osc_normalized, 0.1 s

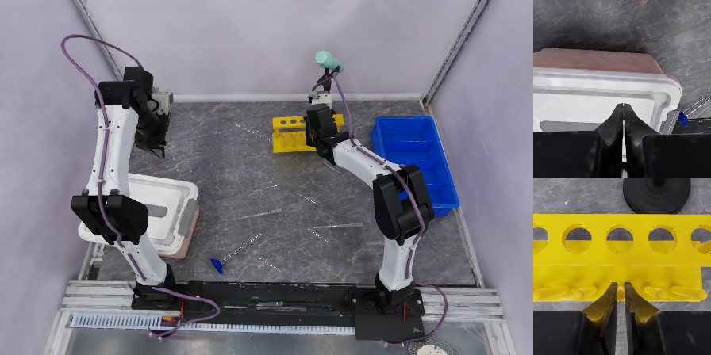R 496 -120 123, 82 6 -57, 7 -100 0, 7. L 335 311 247, 24 -1 -97, -7 -100 0, 0. Camera -154 -13 967, 50 4 -87, 3 -100 -4

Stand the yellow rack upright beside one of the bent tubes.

[-0.027, 0.048, -0.003, -0.007, 0.002, -0.004, 1.00, 0.000, 0.000, 0.000, 0.000, 0.000, 0.000, 1.00]
